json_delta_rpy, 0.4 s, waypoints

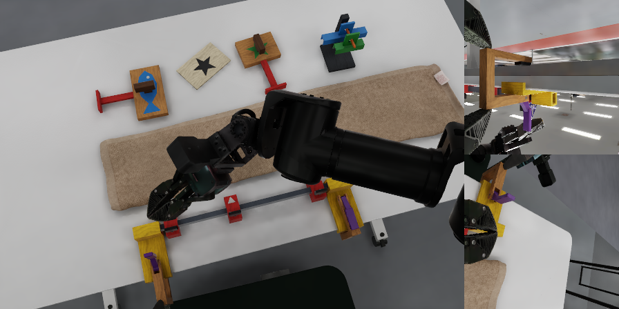R 360 155 87, -24 78 -58, 96 29 0, 0. L 216 171 -18, 87 -49 1, 0 1 100, 81. Camera 170 50 856, 33 -8 -94, -23 -97 0

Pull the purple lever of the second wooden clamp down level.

{"right": {"position": {"x": -0.1, "y": 0.0, "z": -0.2}, "rotation": {"roll": 0.0, "pitch": -0.1, "yaw": 0.1}}, "left": {"position": {"x": 12.9, "y": 1.4, "z": 0.2}, "rotation": {"roll": 0.1, "pitch": 0.1, "yaw": 0.3}, "grip": 0.42}}
